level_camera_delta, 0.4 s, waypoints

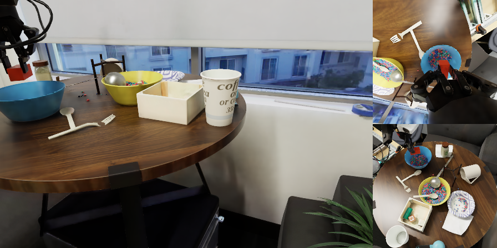R -403 116 587, -5 99 13, -98 -2 -20, 30. Camera 245, -1 42 91, 100 2 0

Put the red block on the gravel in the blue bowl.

R475549503501500503470
